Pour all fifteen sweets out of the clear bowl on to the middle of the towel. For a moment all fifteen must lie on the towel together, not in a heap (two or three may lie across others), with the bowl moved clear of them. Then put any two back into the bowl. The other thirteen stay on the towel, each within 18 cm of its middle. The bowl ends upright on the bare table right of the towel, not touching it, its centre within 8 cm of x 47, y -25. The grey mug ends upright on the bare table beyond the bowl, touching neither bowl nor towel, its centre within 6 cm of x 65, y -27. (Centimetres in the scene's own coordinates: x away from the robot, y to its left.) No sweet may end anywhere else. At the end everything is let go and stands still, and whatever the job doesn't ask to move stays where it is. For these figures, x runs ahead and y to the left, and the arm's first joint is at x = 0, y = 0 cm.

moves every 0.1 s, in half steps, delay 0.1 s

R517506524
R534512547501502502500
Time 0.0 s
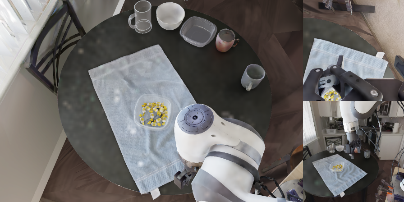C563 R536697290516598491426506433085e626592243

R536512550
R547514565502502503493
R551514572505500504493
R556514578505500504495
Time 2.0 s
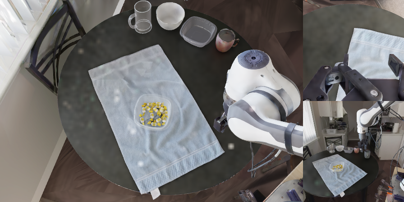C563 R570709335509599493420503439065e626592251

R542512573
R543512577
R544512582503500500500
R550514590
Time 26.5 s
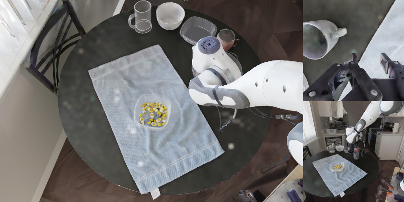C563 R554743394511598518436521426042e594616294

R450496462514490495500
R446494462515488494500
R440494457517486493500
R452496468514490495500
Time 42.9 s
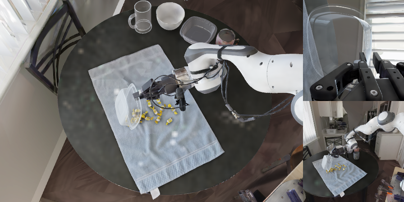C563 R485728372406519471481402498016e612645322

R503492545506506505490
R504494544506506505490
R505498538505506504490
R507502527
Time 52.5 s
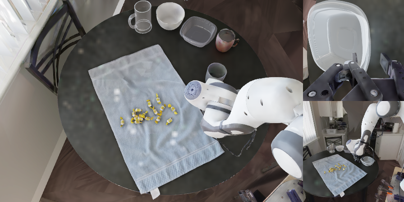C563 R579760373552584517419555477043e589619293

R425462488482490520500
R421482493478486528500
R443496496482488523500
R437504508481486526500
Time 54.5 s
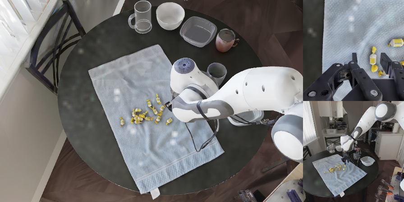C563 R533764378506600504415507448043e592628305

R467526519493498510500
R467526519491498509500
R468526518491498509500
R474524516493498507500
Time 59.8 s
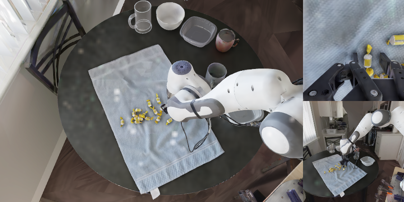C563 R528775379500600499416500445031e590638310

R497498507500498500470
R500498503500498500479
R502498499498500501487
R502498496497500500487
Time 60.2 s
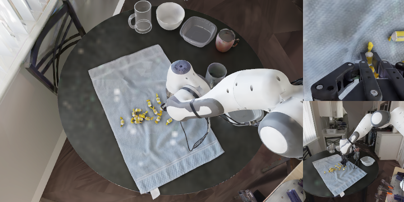C563 R527775381500600500417500444014e590639310

R502498496497500500487
R502498496
R501498494
R501498494
R502498496
hold
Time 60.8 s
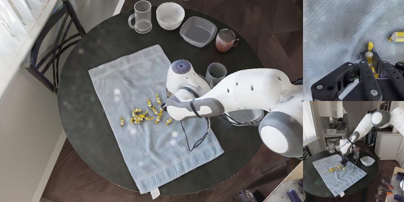C563 R527775380500600500417500444014e590639310

hold
hold
hold
R499462498
R500426500
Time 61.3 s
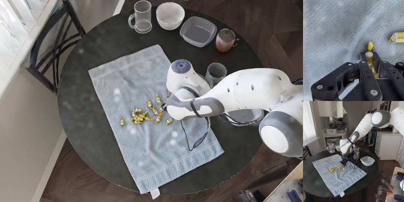C563 R527775380500600499417500444014e591638310

R522388489
R545360480
R575380464
R595408447
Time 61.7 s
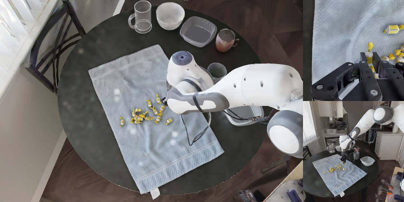C563 R529759382500600500417500444014e594630307

R605438434
R588464437
R585470444
R584470449
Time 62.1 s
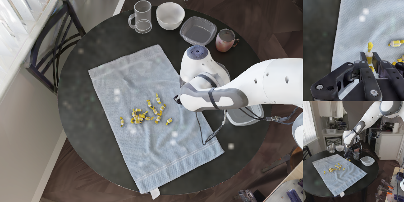C563 R541753378502600498417501444014e600620302

R591468452503502505490
R577470460503502505490
R580470465503502505490
R585472471503502505490
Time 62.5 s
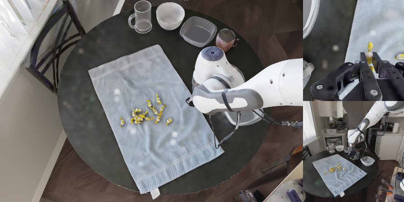C563 R554750373503600498418501443014e606613298

R593474475505504507490
R578478478505504507490
R582482483503504505490
R585486488503502505490
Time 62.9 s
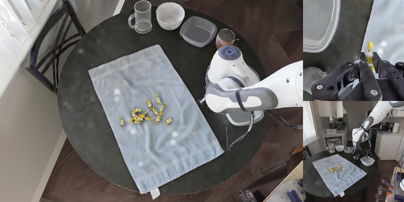C563 R565748373502600498417500444014e611610295

R593488495505502504490
R578490496505502504490
R580490499505502504490
R582492501505502504490
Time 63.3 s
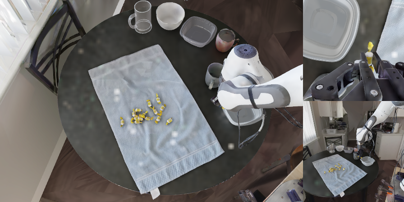C563 R577747373502600497418500443014e615607294

R590492505506504505490
R575492505506504505490
R578498506505504504490
R581500506505502504490
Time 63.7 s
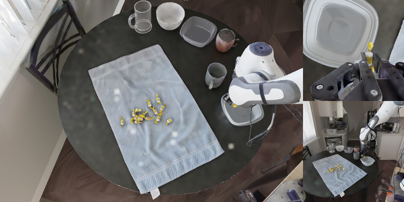C563 R590747376502600497417500444014e620606294

R586504507505502504490
R572504505505502504490
R558528502507504503490
R544554503507504503490
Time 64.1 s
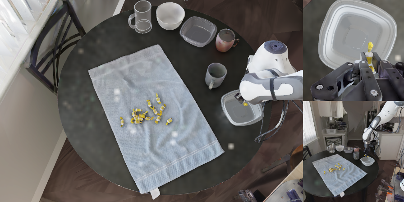C563 R601748378502600497418499443014e622607294

R536574502507502503490
R528570502505502504490
R521568502
R512560503504502502490
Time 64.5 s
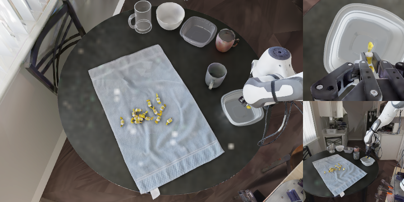C563 R606758377501600497417499444014e624610299

R506552505506502501490
R504546509506502501490
R504540512507502500490
R505532514507502500490
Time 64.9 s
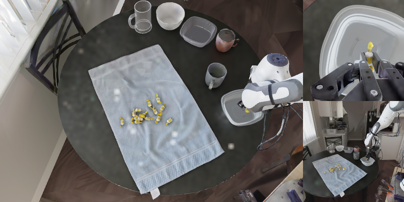C563 R607764376500600497417498444014e624613303

R505528514507502500490
R504526512506502498490
R504524512506502498490
R504524512506502498490
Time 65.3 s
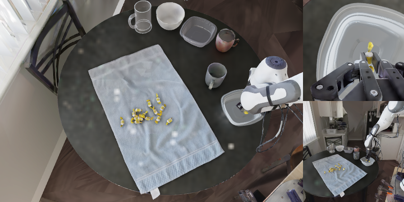C563 R607768377500600497417498444014e624616305

R505520511506502498490
R505514511506502498529
R507510513506502498529
R507506513506502498529
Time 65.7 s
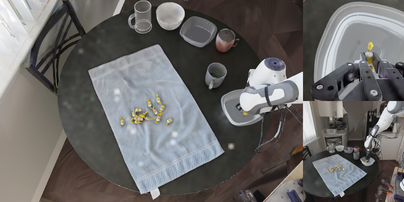C563 R607770377499600496417498444018e624617307

R505504511506502498520
R505504511506502498511
R503504508506500498500
R502504503
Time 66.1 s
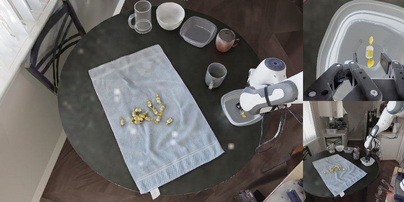C563 R607770378500600499417499444043e623617307

hold
hold
R502498496
R502498496
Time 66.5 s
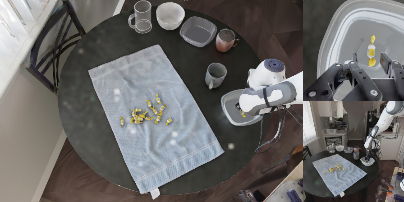C563 R607771379500600500417500444043e622618307

R501498494
R499498496
R499498496
R499496496
R500496497
R499496498
R499496498
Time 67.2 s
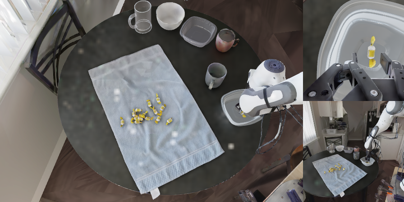C563 R607771378500600500417500444043e622618307

R499496498
R499496498
R499496498
R499496498
R499496498
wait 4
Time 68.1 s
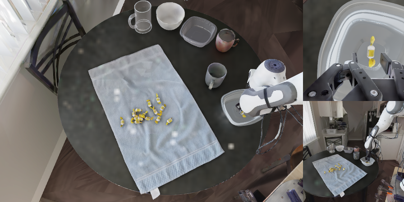C563 R607771378500600500417500444043e623617306

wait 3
R500464500
R500426500
R481392501498504501500
R463368500497506500500
R436398499496510501500
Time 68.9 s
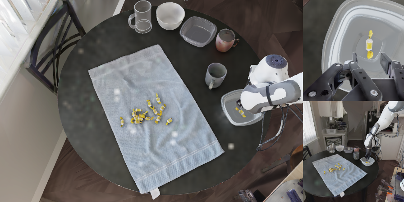C563 R605760380501600501417501445043e622613302

R417436498496512501500
R404476500496514501500
R422500502494512502500
R422510512494512502500
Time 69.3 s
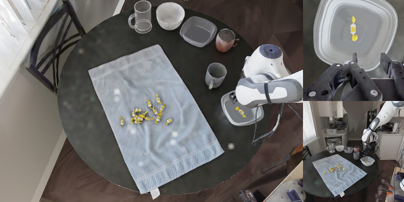C563 R593750379501600502414502449043e619608296

R422512522494512502500
R409514528494514502500
R423516526494510502500
R417516528494510502500
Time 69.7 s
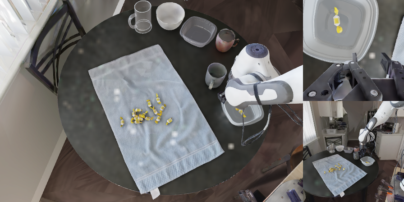C563 R581750380501600502411501454043e615609296

R414516527494512502500
R405516529496514501500
R420516525496512501500
R417518525496512501500
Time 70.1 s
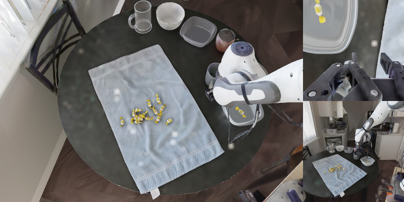C563 R571749382500600502409501458043e611612298

R417518528494512499500
R409518531494512499500
R425518529494510499500
R421522530494510499500
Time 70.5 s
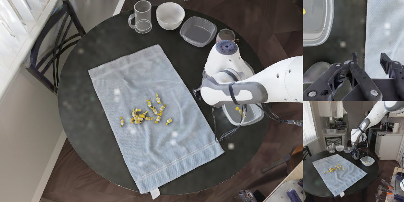C563 R559749383500600502407500463043e606615300

R418524529494512499500
R409526531494512499500
R422526529494510499500
R419532528494508499500
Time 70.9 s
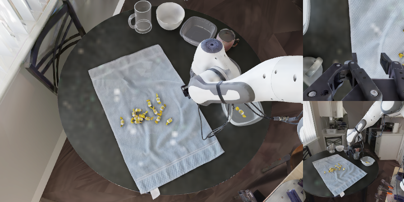C563 R547750385499600502405500468043e601619302

R418538529494508499500
R409544531494508499500
R424540528496506498500
R422550529496506498500
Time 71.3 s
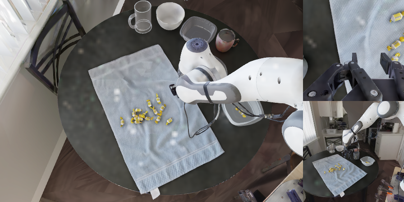C563 R534752387499600502404499471043e595626305

R422558529496504498500
R418562529496504498500
R431558527
R437558525
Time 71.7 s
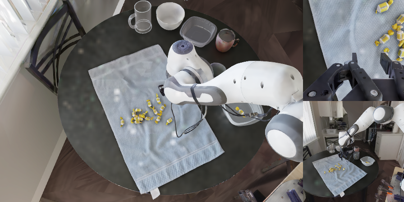C563 R523758389499600501404499473043e589634307

R446554524
R453548524
R459544522
R465540520
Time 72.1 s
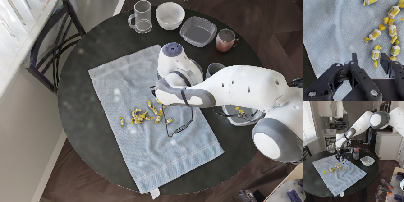C563 R517762390499600501404499474043e586641309

R471536518
R476534515
R478532514
R479530512
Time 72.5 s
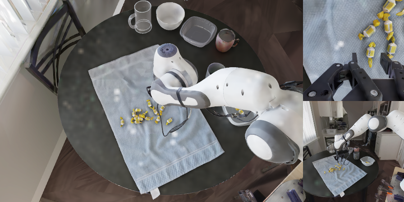C563 R513765392499600501404499474043e583646310

R480530510
R484528509
R489526508
R493522507
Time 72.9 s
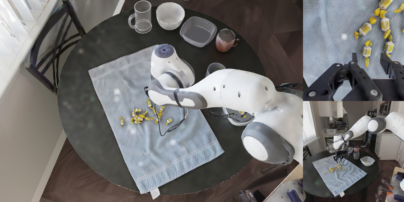C563 R511766392499600501404499474043e582649310

R497520507
R499520506
R499518506
R495516506
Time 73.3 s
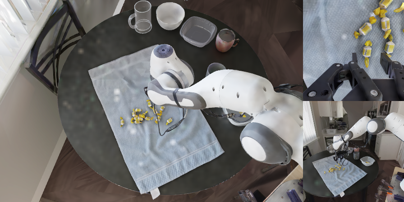C563 R511767392500600501403500474043e582651310

R492508506
R492502506
R495496503
R498494501
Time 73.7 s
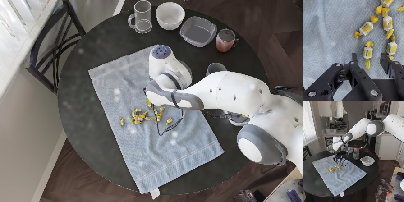C563 R510769393501600500403501474043e581654310

R500496500
hold
R502498496
R503500498
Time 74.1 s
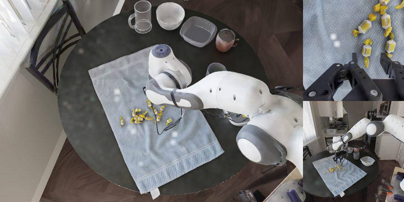C563 R510769393500600500403500474043e581654310

R503500498
R503500498
R503500498
R503500498
R503500498
R503500498
R502500496
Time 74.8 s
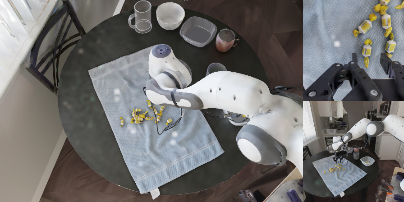C563 R510769393500600500404500474043e581654310

R502500496
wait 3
R500496500
R500496500
R500500500500506500500
R498506501500512500500
R500516503500512500500
R500524503500512500500
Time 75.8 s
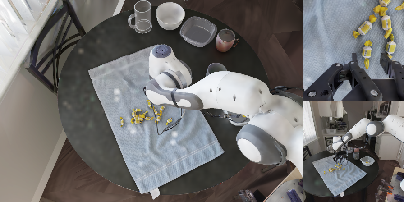C563 R510769393500600499403500475043e581654310

R500526503502510499500
R495530506502508499500
R491530509502506499500
R489530513503506500500
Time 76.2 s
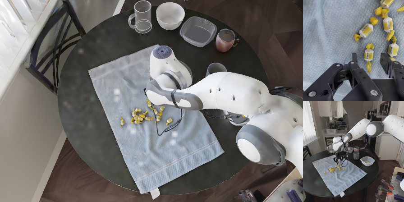C563 R511772392500600498403500477043e581655311

R491524509503506500500
R493520507504506502500
R493516507504506502500
R493514507506506501500
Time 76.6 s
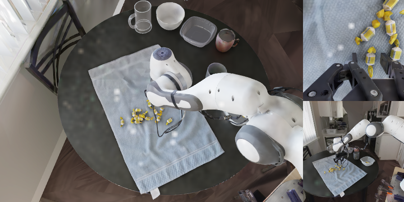C563 R511773391501600497403500477043e581656311

R493512507506506501500
R493512507506506501500
R493510507506506501500
R493510507504506502500
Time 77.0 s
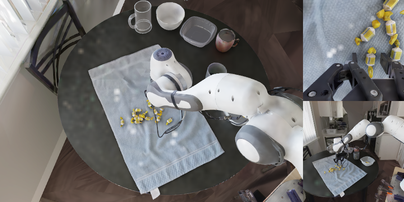C563 R511774391500600498403500477043e581656311

R495510506
R496508505502502499460
R496506505502500499460
R496502505502500499460
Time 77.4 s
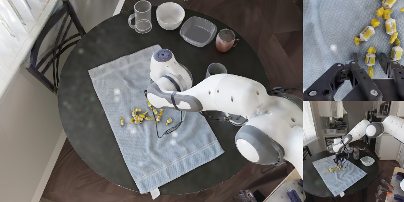C563 R511775392500600499402499480035e580656311

R496500505502500499470
R497498507502500499479
R497500507500498500486
R499500506500498500486
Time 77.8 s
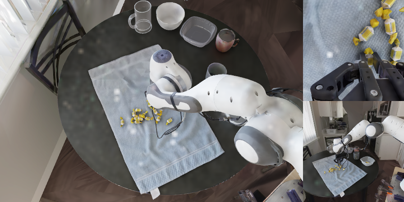C563 R511775392500600499402500480015e580656311

R501502504500498500486
R503500500
hold
hold
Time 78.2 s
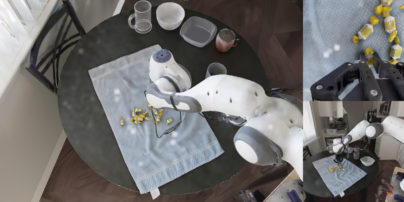C563 R510775392500600500402500480015e580657311

hold
hold
hold
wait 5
R502462496
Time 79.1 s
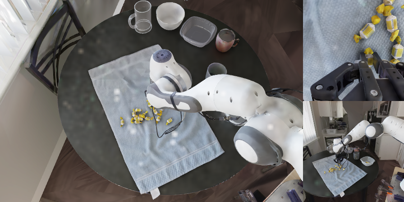C563 R511775393500600500402500479015e580656311

R502426496
R541404488
R581392479
R610412465
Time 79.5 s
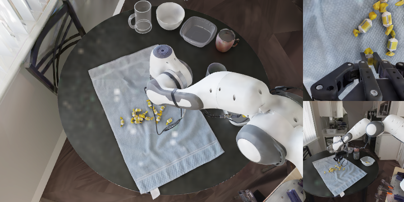C563 R511768394499600501402499479015e582652310

R622432457
R618452452
R588470454
R583474455
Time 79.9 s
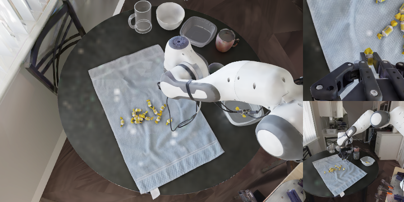C563 R527758393501600499402501479015e589637309

R585474457
R591470459
R578472464
R582472466
